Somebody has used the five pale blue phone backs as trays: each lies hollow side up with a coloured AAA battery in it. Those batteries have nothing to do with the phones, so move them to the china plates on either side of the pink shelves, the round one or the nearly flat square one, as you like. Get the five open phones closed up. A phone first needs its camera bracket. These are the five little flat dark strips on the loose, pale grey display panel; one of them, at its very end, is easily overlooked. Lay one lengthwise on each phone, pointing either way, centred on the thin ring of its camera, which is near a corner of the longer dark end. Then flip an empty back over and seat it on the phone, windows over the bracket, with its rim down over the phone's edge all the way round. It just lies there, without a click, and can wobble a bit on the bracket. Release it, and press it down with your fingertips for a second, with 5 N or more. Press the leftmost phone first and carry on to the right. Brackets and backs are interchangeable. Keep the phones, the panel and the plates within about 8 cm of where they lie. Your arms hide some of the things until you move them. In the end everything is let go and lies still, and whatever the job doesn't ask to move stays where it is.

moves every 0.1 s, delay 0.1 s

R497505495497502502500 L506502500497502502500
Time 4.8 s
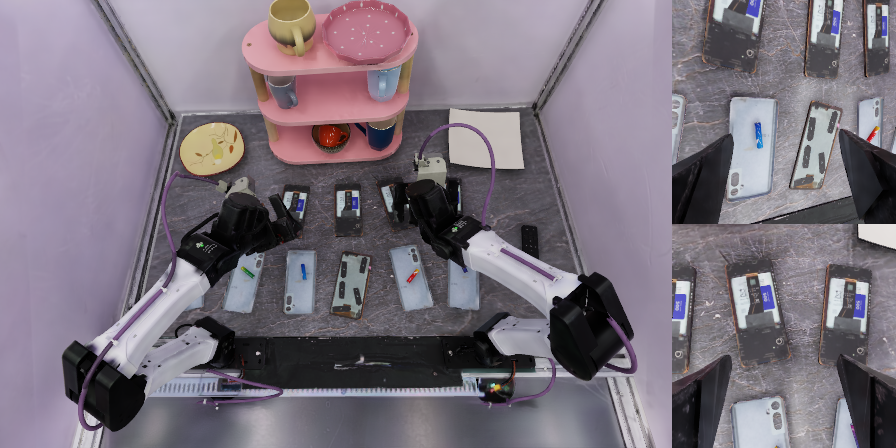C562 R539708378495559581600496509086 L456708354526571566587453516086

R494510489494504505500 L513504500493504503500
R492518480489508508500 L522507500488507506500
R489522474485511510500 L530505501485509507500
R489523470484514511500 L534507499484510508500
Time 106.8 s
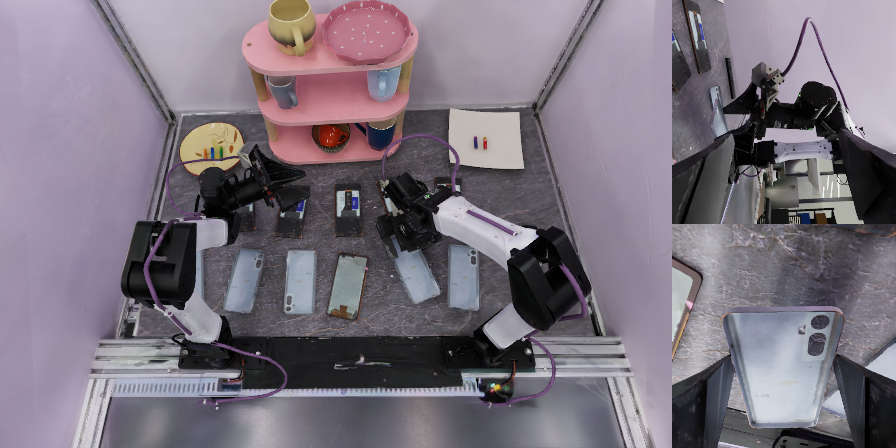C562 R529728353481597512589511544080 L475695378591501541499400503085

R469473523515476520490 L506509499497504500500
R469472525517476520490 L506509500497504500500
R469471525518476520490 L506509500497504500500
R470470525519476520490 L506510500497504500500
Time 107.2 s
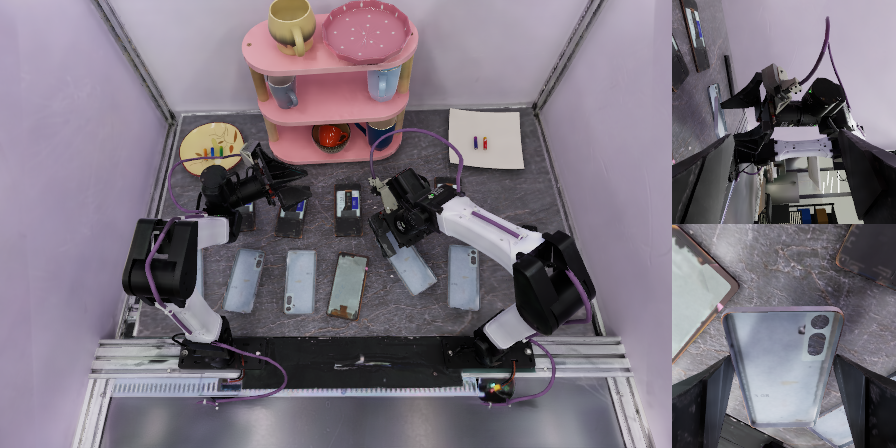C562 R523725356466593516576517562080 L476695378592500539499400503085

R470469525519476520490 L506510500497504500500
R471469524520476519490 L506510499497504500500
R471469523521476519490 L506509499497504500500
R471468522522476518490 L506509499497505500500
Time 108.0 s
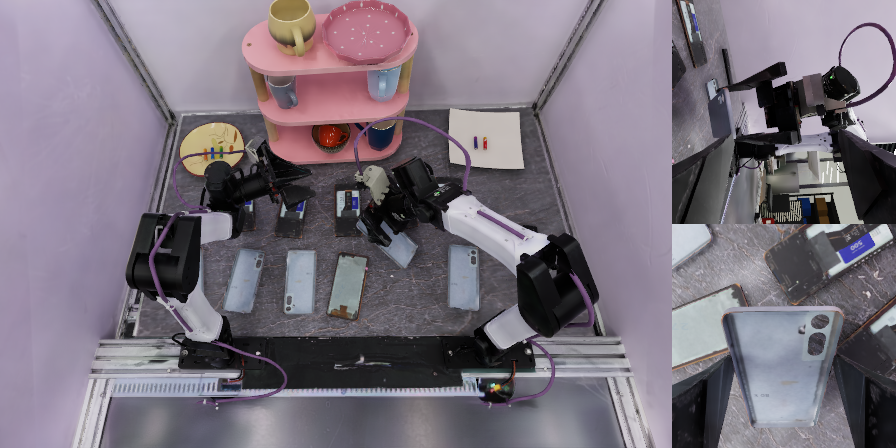C562 R510715365439577521542509590080 L478696378594500534499400502085

R477471515525477516490 L507509499497504500500
R479472513525478516490 L506510499496504500500
R480473512526478515490 L506510499496504500500
R481473511527478515490 L506510499496504500500
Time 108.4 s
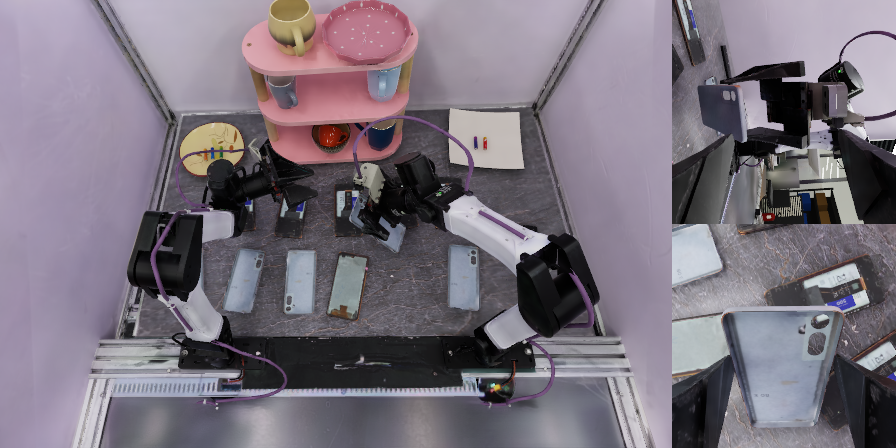C562 R505711369429567521525495597080 L480695378595500532499400502085

R482473510528478515490 L507510499496504500500
R483473509528479515490 L507510499496504501500
R484474508528479514490 L507511499496504501500
R485474506529479514490 L507511499496504501500
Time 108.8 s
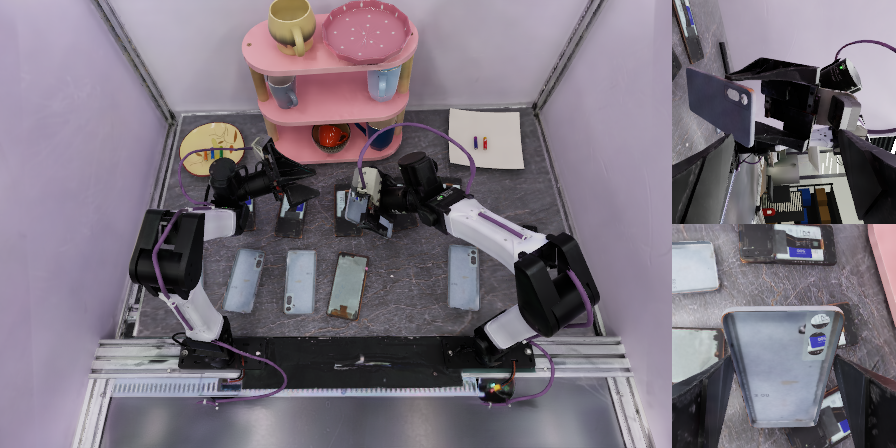C562 R501707371420556521509477597080 L481695378595500530499400502085

R486475505529480514490 L506512499496504500500
R488479502529480513490 L507513499496504500500
R488480501529481512490 L507512499496504500500
R490481500529481512490 L508510498497504500500
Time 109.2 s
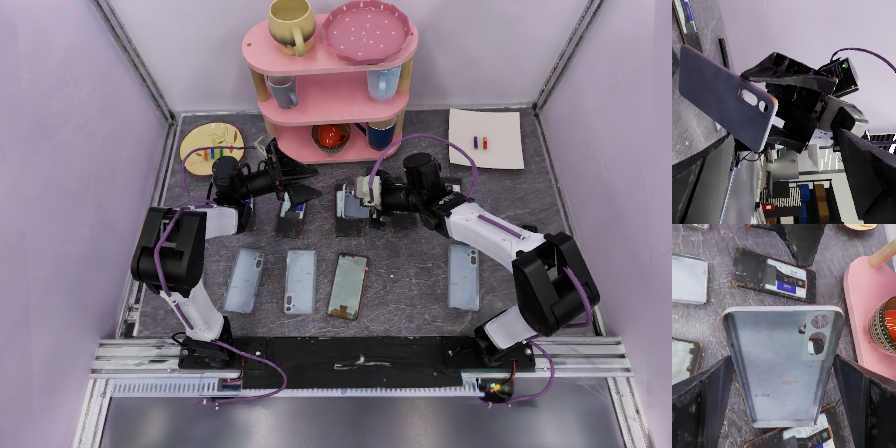C562 R498703372412544520498456590080 L482696378596501528500400503085

R491483498529481512490 L508508497497504500500
R493485496529482511490 L508508497497503500500
R495486494529482511490 L508509497497503500500
R496485491530483511490 L507510497496502500500
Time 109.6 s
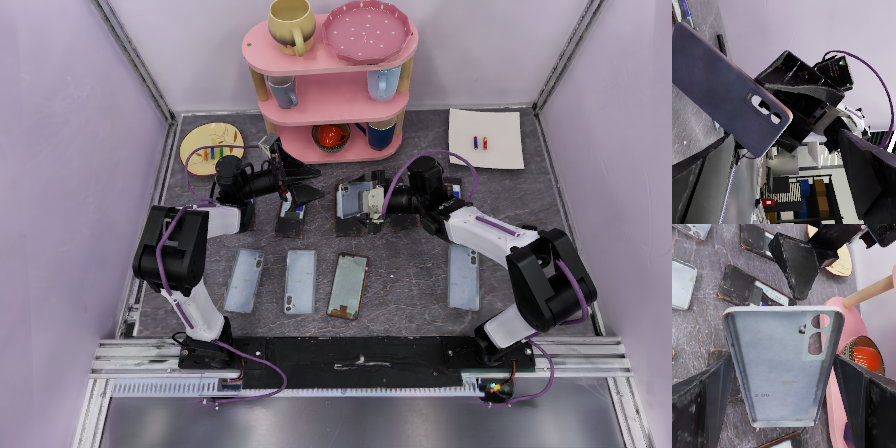C562 R496701372407534516490436577080 L484696377597500525500400502085

R497485490530483511490 L507510497496502500500
R499485487531483511490 L507510497496501500500
R499485486531483511490 L507510497496501500500
R502485484531484511490 L507510497496500500500
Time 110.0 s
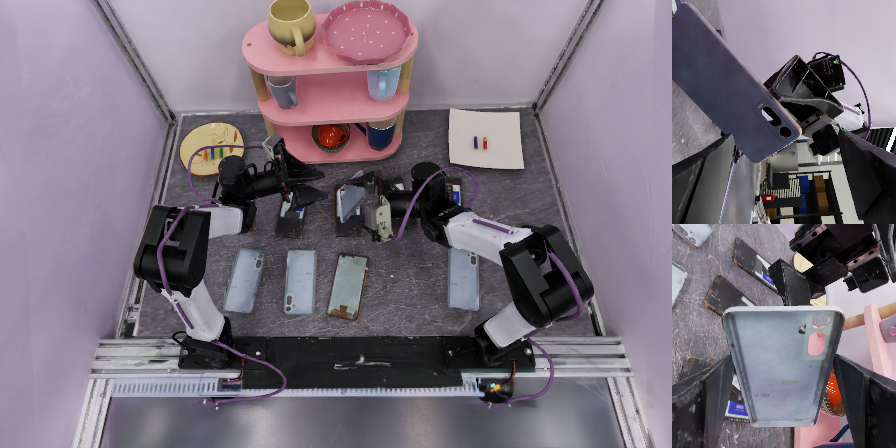C562 R495699370404524510486420558080 L486696376597500524500400502085

R503486482531485511490 L506510497496500500500
R504486480531485510490 L506510497496499500500
R504487478532485510490 L506510497496499500500
R505487476532485510490 L506510497496499500500
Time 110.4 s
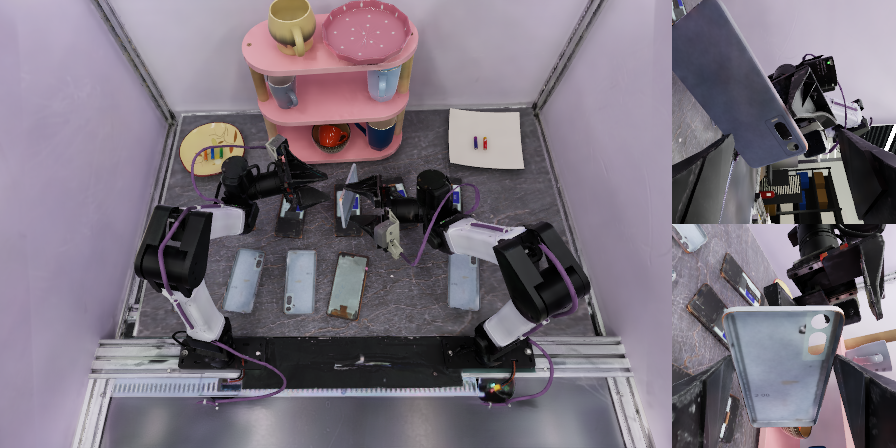C562 R494697366401515504487407535080 L487696375597500522500400502085

R507489475531486510490 L505510496496499500500
R507491480524489508490 L504510497496499500500
R506492482522491507490 L503510496496498500500
R506492483520492506490 L503510496496498500500
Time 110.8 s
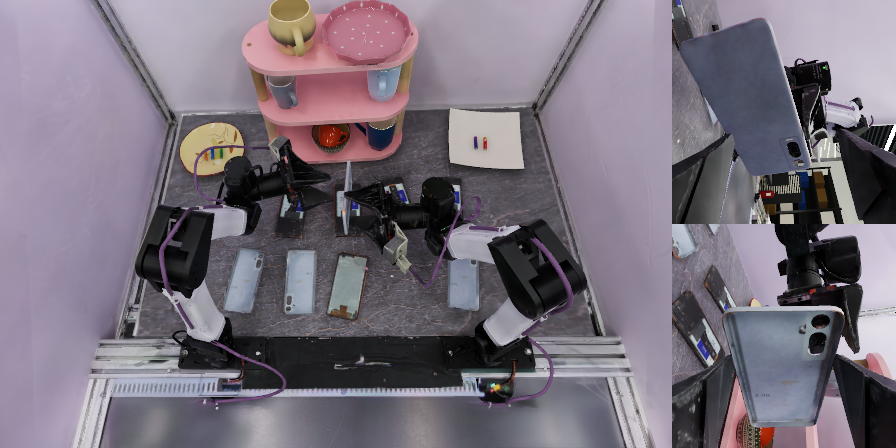C562 R495695362400509497491401512080 L489696375597500522500400502085

R506496485515493505490 L503509496496499500500
R502499487511494504490 L502507497497499500500
R499500490508495503490 L502507497
R497501491506496502490 L501507497
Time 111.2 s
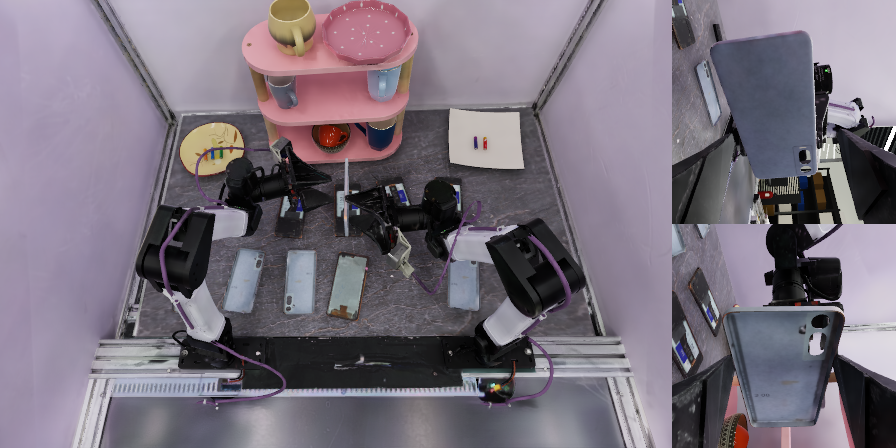C562 R495694360400506494494400502080 L489696374597501523500400503085

R497500491505497501490 L501507497
R496499491504497501490 L501506497
R495500493503497501490 L501503499
R497500494502498501490
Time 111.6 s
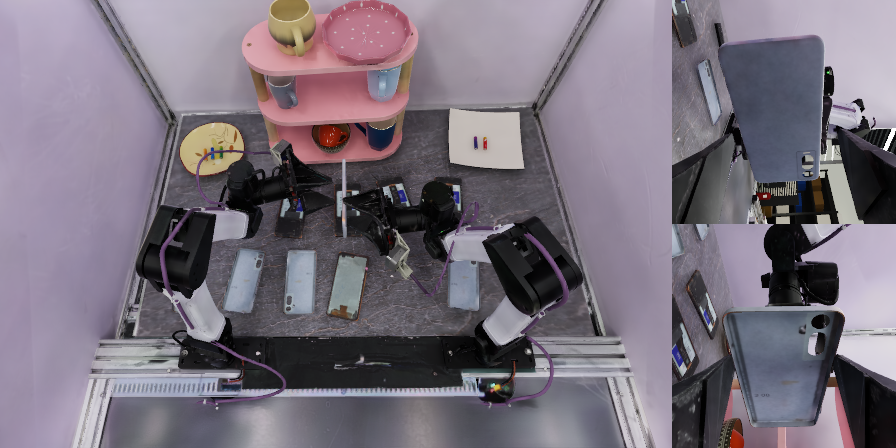C562 R493694359400506493494400499080 L489698373597501523500400505085

R498500496502498501490
R500498497503499501490
R500498498503499501490
R500498498503499501490 L500502500
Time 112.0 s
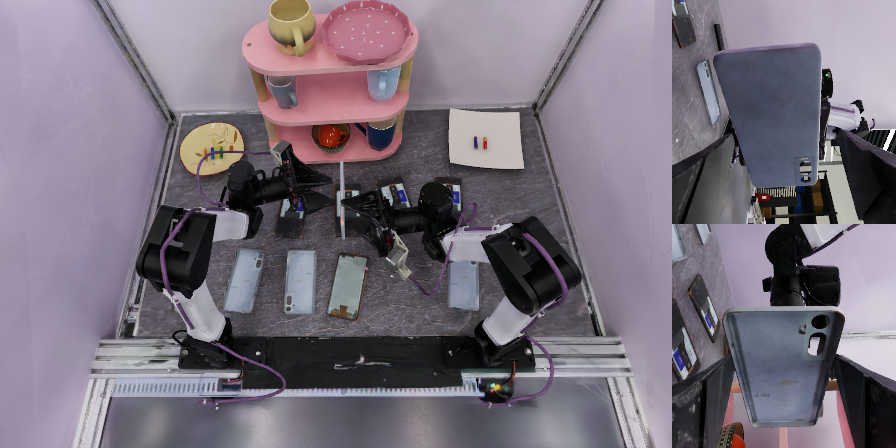C562 R493694358400506492494400499080 L490697374597501524500400505085

R500498498 L500502500
R500498498 L500502500
R501498498
R500498498
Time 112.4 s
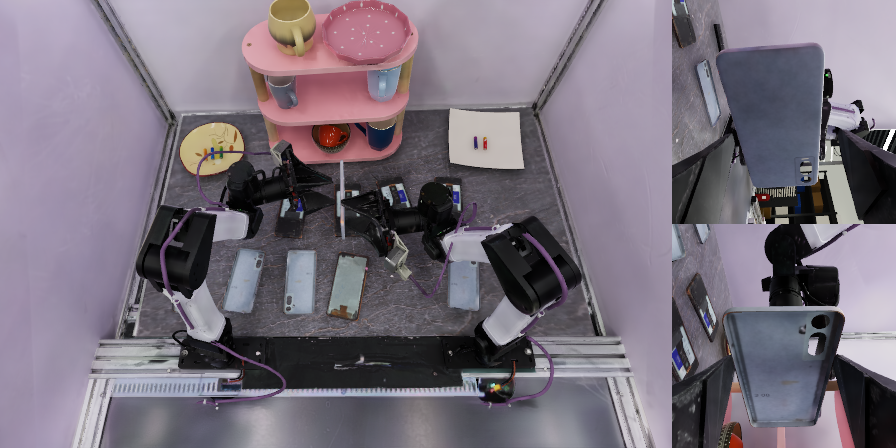C562 R493694358400506492495400498080 L490697374597501524500400505085

R500499498
hold
hold
hold
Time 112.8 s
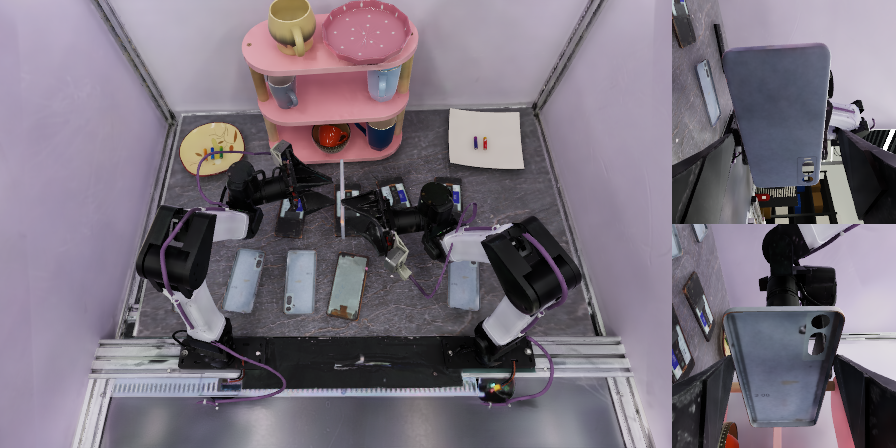C562 R493694358400505492495400497080 L490697374597501524500400505085

hold
hold
hold
hold
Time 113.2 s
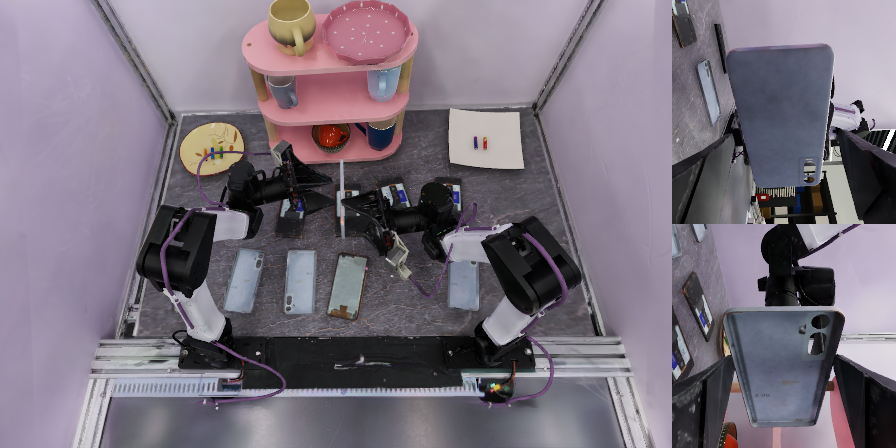C562 R493693358400505492495400497080 L490698374597501523500400505085

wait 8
L505500495501502500500
L509500492502503501500
L512501490502504501500
L509500492503503501500
L507500494502502501500
L505500495501502500500
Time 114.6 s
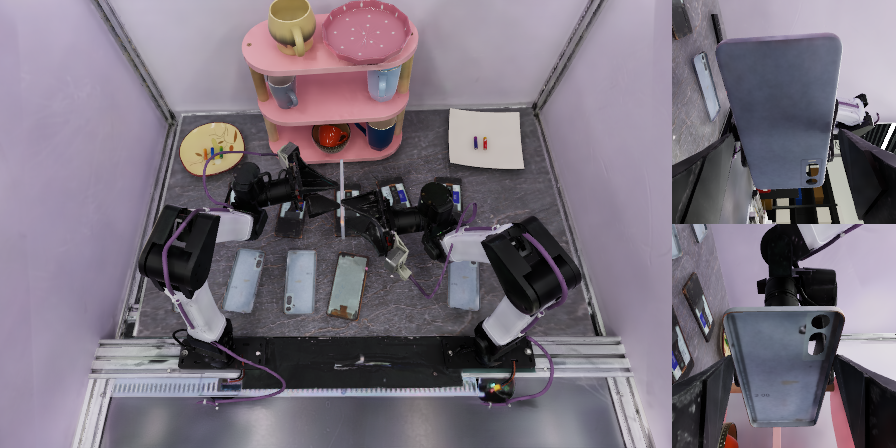C562 R493694358400505492495400497080 L493698371598501519500400504085

L505500496
L505500495501502500500
L505500495
L506500495501502500500
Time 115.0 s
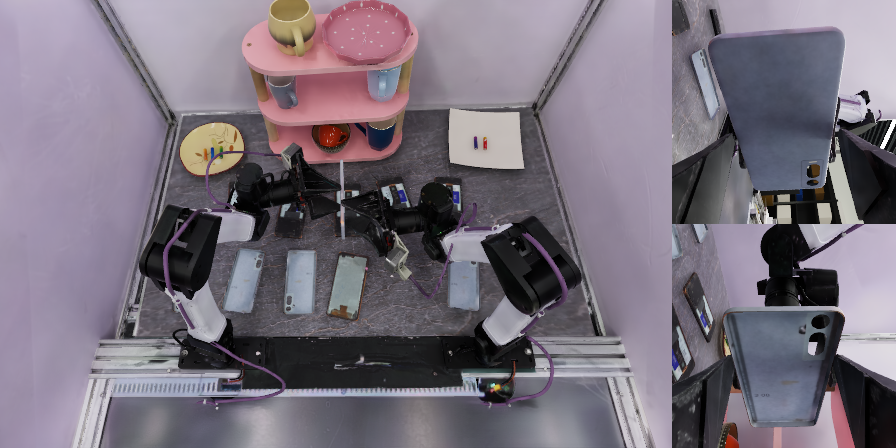C562 R493694358400505492495400497080 L494698369598501518501400504085

L506500495
L504499497
L502499499
hold
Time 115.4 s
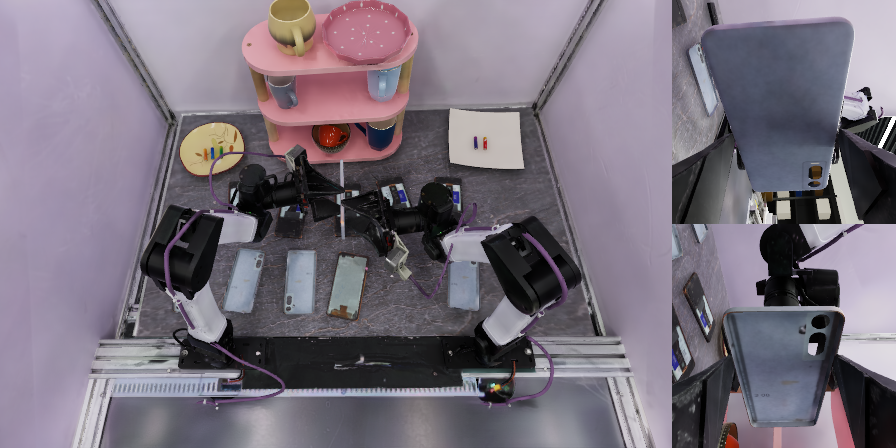C562 R493694358400505492495400497080 L496698368599501516501400504085

hold
L500499500501500500483
L500499500501500500483
L500499500501500500487
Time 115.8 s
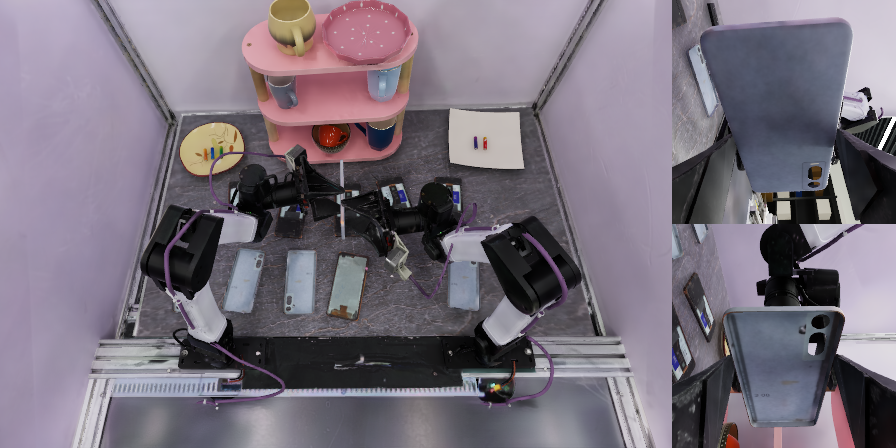C562 R493694358400505492495400497080 L496698368599501516501400504080

L500499500501500500488
L500499500501501500488
L500499500501500500488
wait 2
R501500500500500500514
R501500500500500500506
R500500500500500500505
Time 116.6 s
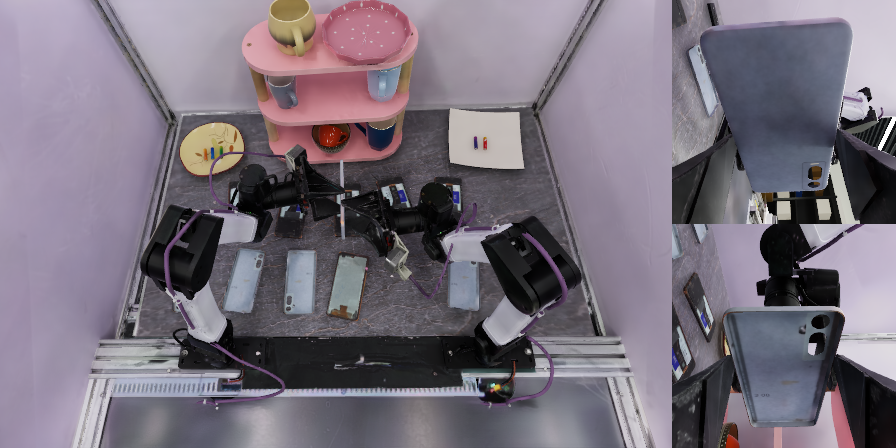C562 R493694358400505492495400497084 L496698368599501516501400503080

hold
hold
hold
R514500500 L493499500
R528499501 L485499500
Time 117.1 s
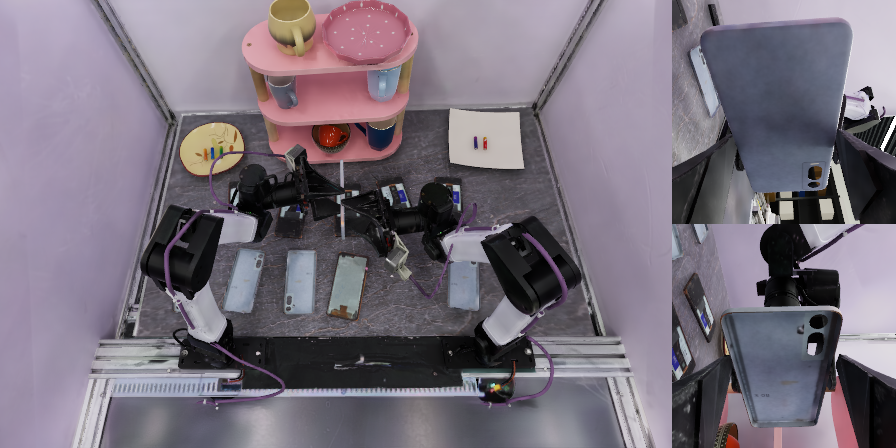C562 R493694358401505491495400497085 L496698368599501516501400503080

R532501507494504499500 L478501506500498501490
R532501515488508498500 L472501510501497502490
R521501518483509497500 L474502518502494503490
R515504520479511496500 L479503521502492505490
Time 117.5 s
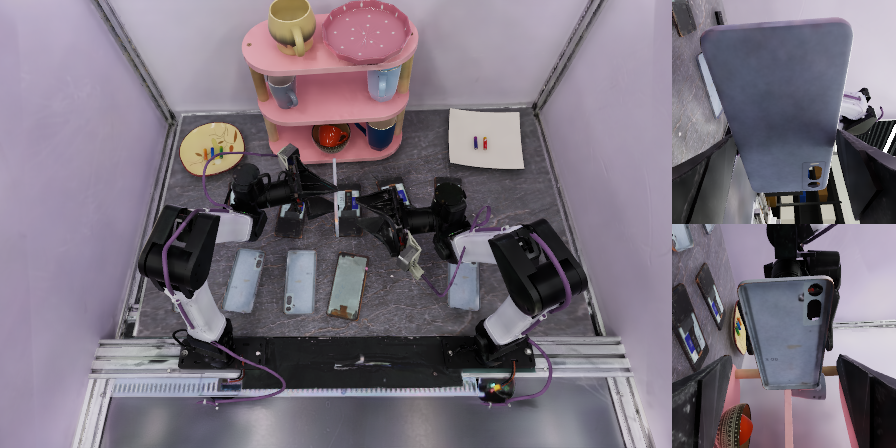C562 R501696361400506496493400506085 L490700372598503521502400503080

R514507523477513496500 L484504523503491506490
R514507526476515496500 L485503527504490507490
R515506529476517496500 L484502531505488508490
R515505529476517496500 L483502533505488509490
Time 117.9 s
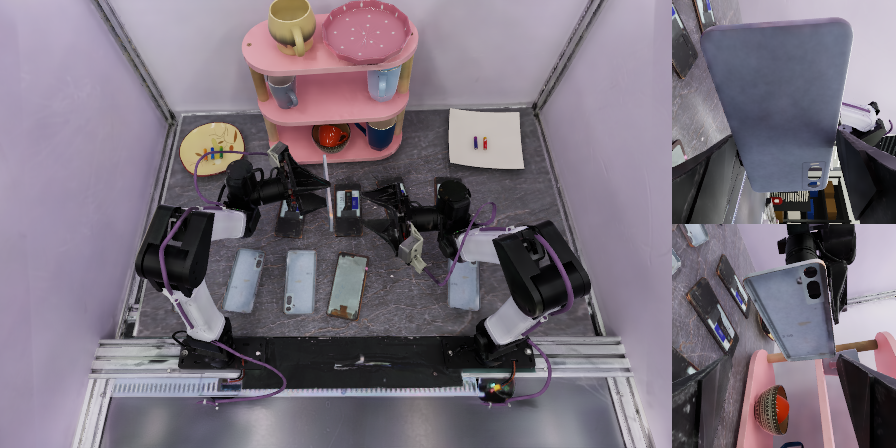C562 R505701365401512503490405529085 L486703378595508529508400501080

R516503529477518496500 L482504532504488509490
R516502530478518496500 L481505530504488510490
R517502529478519497500 L480507528503488510490
R518503528478519497500 L479508528502488511490
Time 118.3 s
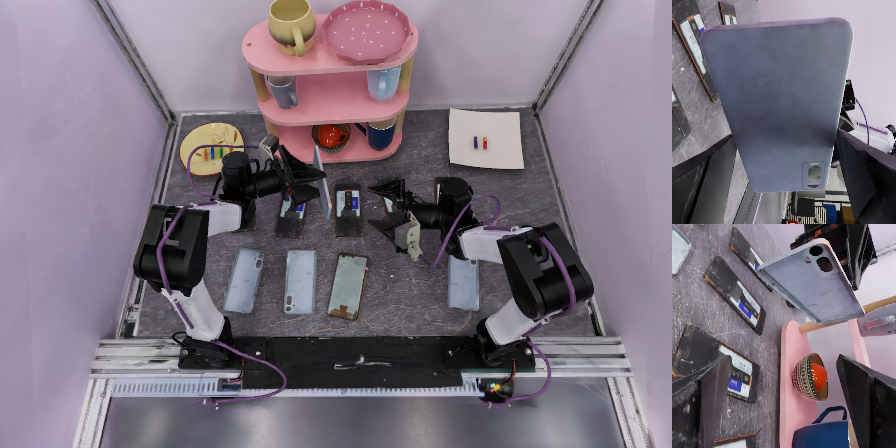C562 R508706371403519514491415552085 L482707386591515539517401499080

R519503526478519497500 L478508527502489512490
R520502525479519497500 L477507526503490512490
R521500524480519497500 L476508524502490513490
R521501522480519498500 L476509522502491513490
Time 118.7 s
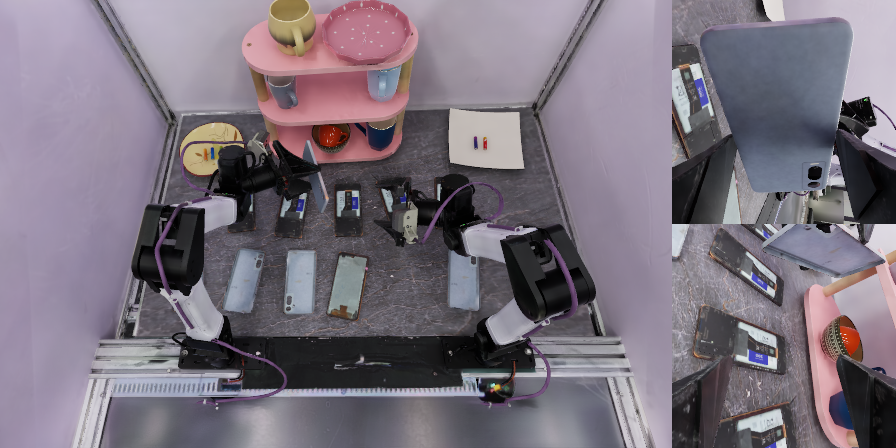C562 R513711375407528523497430572085 L476710393584524548528404499080

R522501521480520498500 L476510520501491513490
R522501520480520498500 L475510519501492513490
R523500518480520498500 L474510518501492514490
R524499518481521498500 L473510517500493514490
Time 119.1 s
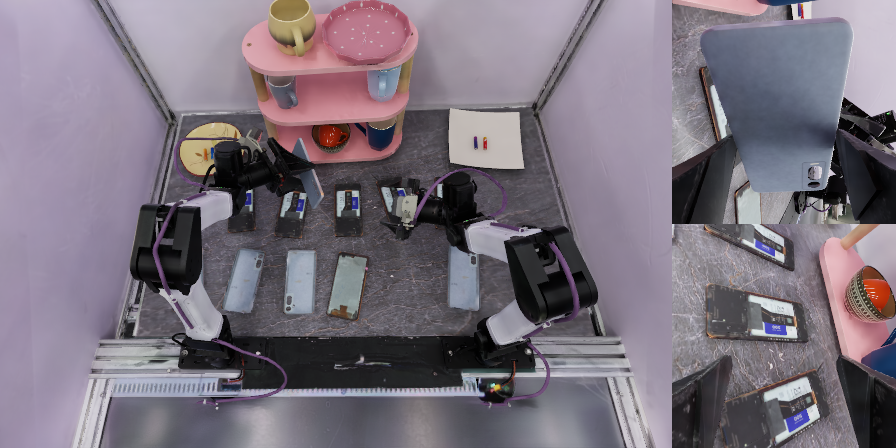C562 R518716378412537531508448585085 L470714398577534554540408501080

R525499516482521498500 L472510515500493514490
R525499514482521498500 L472511513499494514490
R525499513482521498500 L471512511498494515490
R526497512483522498500 L471512509498495515490
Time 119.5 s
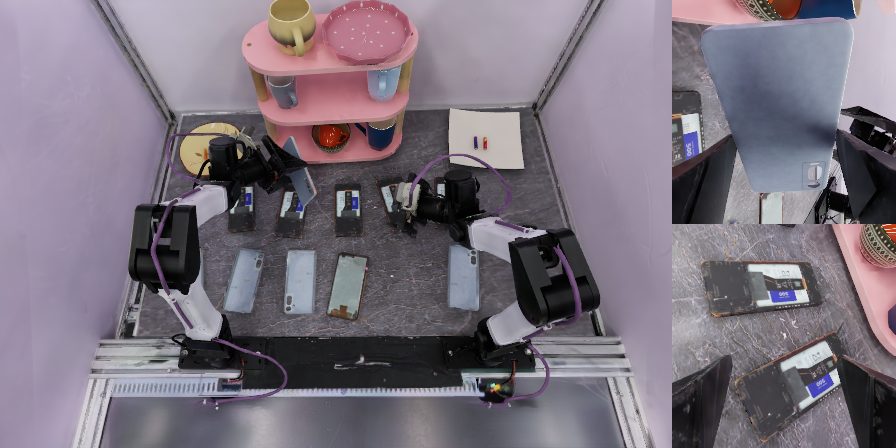C562 R523721379420548536522467592085 L462717401569544558552415503080

R526497511483522498500 L471512508498496515490
R527496509484522498500 L470512506497496515490
R527496508484522498500 L470512504497496515490
R528495507484523497500 L470512503496497515490
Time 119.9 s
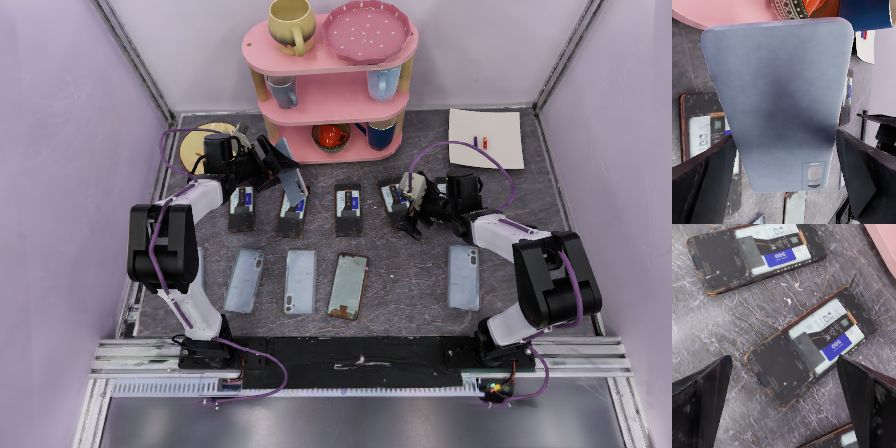C562 R530725379429558539538486591085 L455720403560553560563423506080

R528495505485523497500 L469512501496497515490
R528494504485523497500 L469511500495498514490
R529494502486524497500 L469511499495499514490
R529493502486524497500 L469511497494499514490
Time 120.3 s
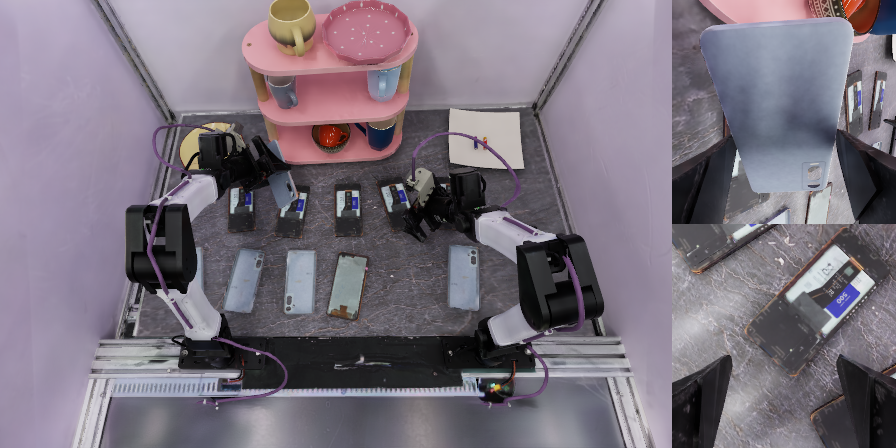C562 R536729377439569539555501584085 L447723403550563559573433509080

R529492500487524496500 L470512495494500515490
R529491499487524496500 L470513493493500515490
R529491497487525496500 L470513491492500514490
R529491496487525495500 L469512490492500514490
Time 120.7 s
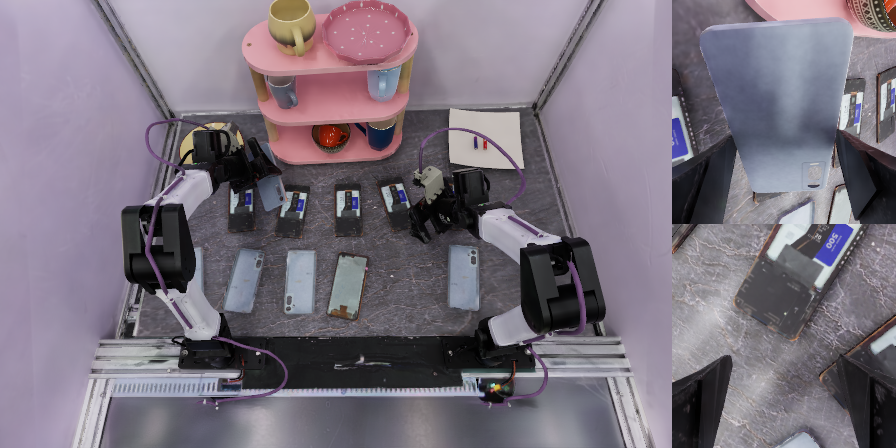C562 R543731374450578537571512570085 L439725402541571557582444510080

R530490495488525495500 L469511489491501514490
R530490494488525494500 L469510488491501514490
R531489492489526494500 L470509487490502513490
R530488490489526493500 L470509485490502513490
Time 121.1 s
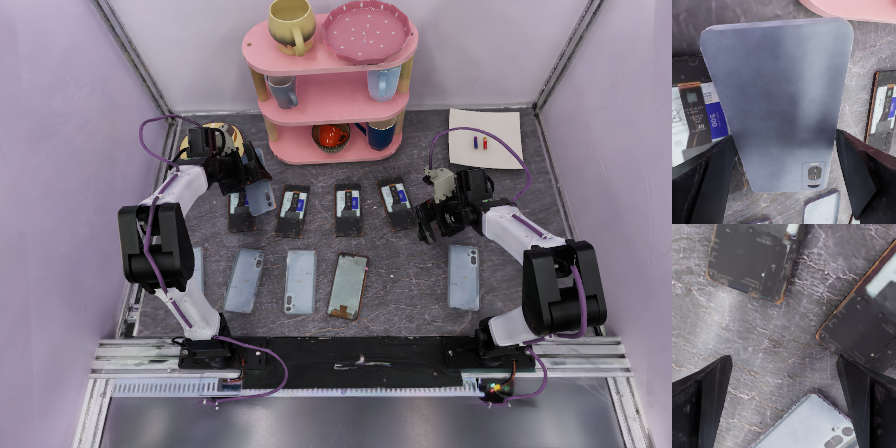C562 R550733369462586533584518551085 L431726399532579552589456512080

R530488489490526493500 L471509483490503512490
R530487488490526492500 L471509482489503512490
R531487487490526492500 L472508482489503512490
R531487485490526491500 L472507482489504512490
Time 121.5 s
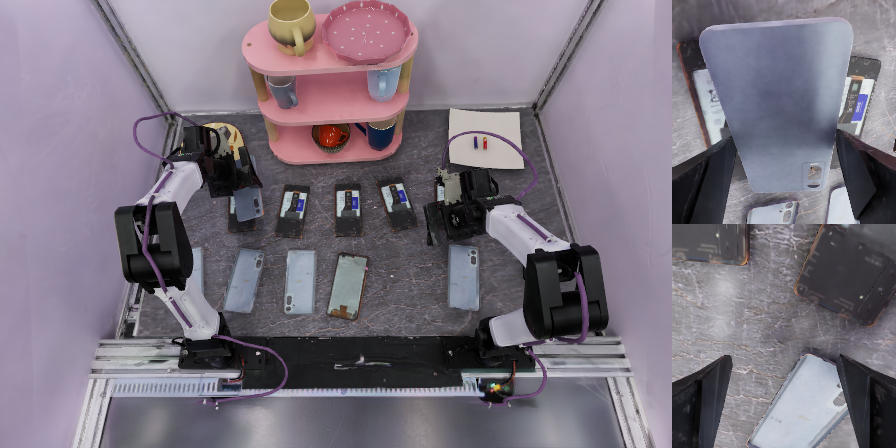C562 R557734363474593527594518528085 L423728395524586545594468511080

R531487484490526491500 L475511482488503511490
R530487482491526490500 L477515483488503510490
R527491484492524490500 L484521488488501508490
R523495485494521491500 L490523493489500506490
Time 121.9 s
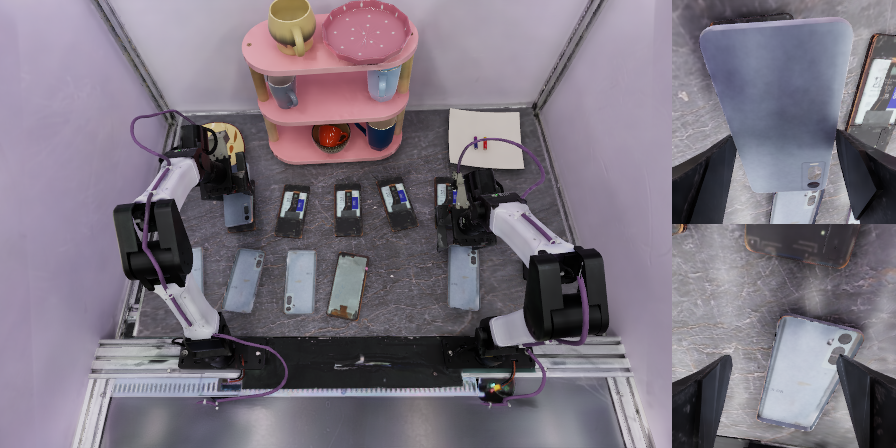C562 R564734357486597518599513505085 L417730392516591537597479509080

R518494492497515493500 L493517496491499504490
R514499495499511494500 L496511498493499502490
R511502496500508496500 L497506498495499502490
R510505496500507496500 L498505499496499501490
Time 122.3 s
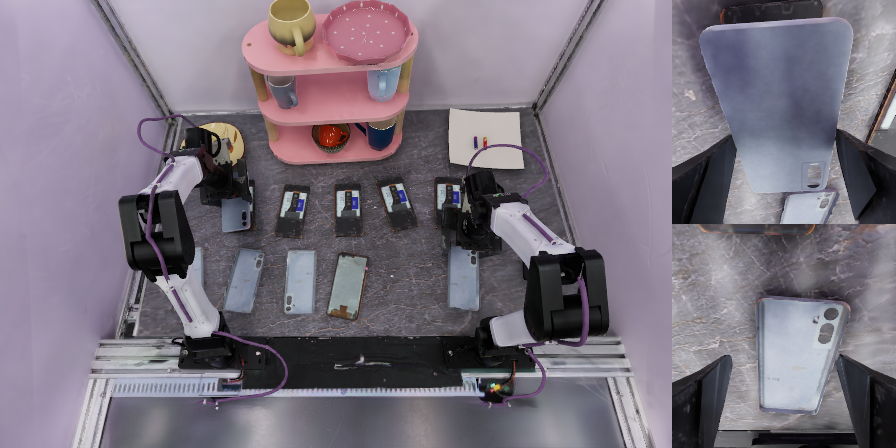C562 R566735354492599515599509494085 L415735391512594532598483511080

R509506497500506497500 L499505498496499501490
R508505500502505497500 L500506498496499500490
R508505502503504497500 L501505499496499500490
R508505502503503497500 L501504500496499500490
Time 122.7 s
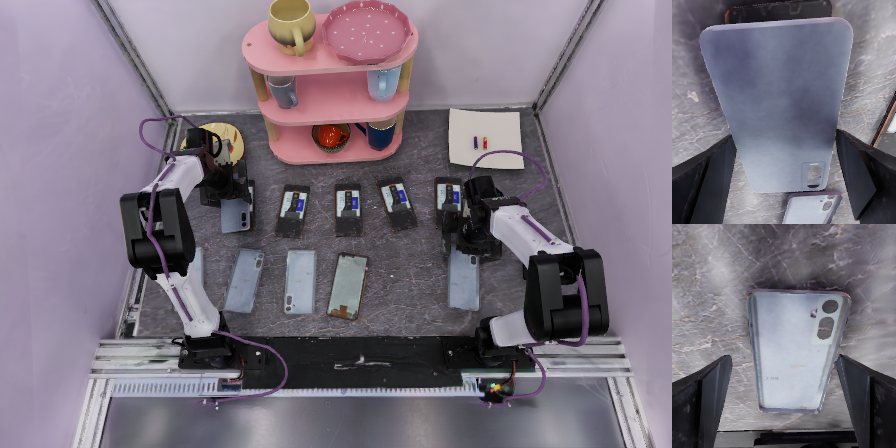C562 R567738351493599513599509491085 L415737391511595530598485512080

R508503503503503497500 L502503500496499500490
R508502505503503497500 L502503499496499500490
R508501505503503497500 L501502497496499500490
R508501505503502497500 L501502496496499500490
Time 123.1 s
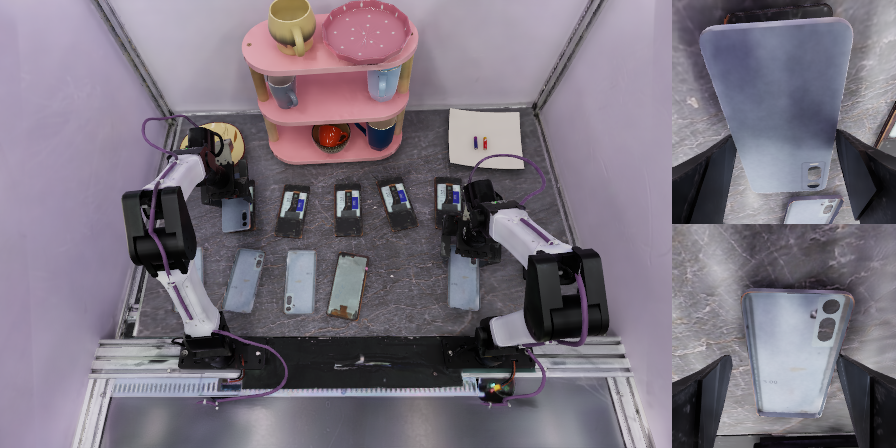C562 R567739351493599513599508491085 L415737392510595530598486511080

R508500504502502497500 L501501496496498500490
R507499504502502497500 L501501497497498499490
R507499505502502497500 L501501497497498499490
R508499505502502497500 L501501497497498499490
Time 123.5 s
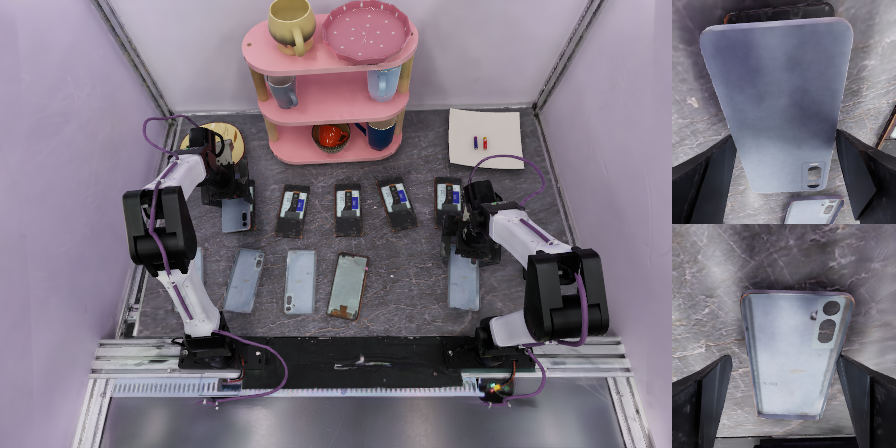C562 R567740351493599513599508490085 L415737392510595529598486511080

R507499504502502497500 L501501497497499499490
R505499503502502498500 L501500497
R502499502 L501500498
hold
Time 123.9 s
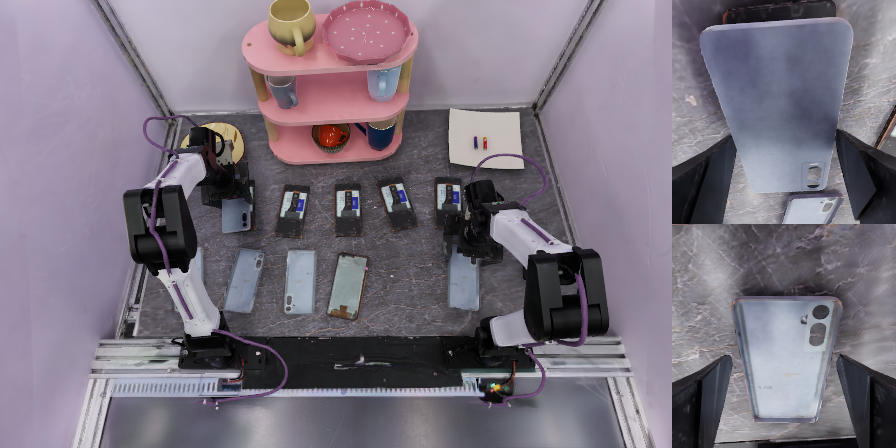C562 R569740352496599515599506489085 L415738391510596527598486512080

hold
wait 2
R500501498499499500500 L501504502
R500502498 L502507502499500500490
R500502498498498500500 L502508503
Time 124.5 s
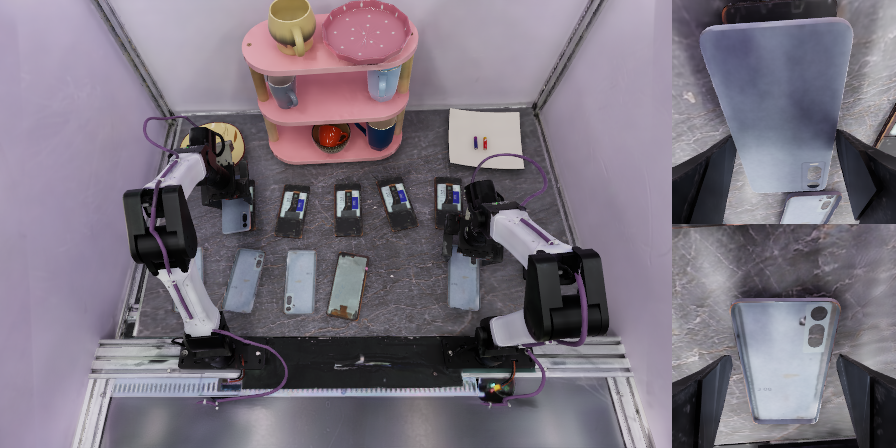C562 R569740352496599515599506488085 L415738391510596526598486513080

R500504497497498500500 L502508503499500501490
R500506497496499500500 L501506504
R500508496495499500500 L501504505499499503490
R500509495494499500500 L501504506499499503490
